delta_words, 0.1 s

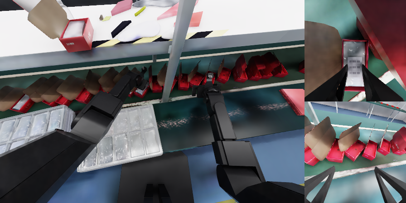R 312 503 394, 13 51 85, 98 -18 -5, 99. L -73 581 461, 20 91 37, 88 0 -47, 35. Base. Camera 639, 0 87 50, 100 0 0

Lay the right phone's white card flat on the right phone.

L away 1 tipaway 0 close 3 B500500500
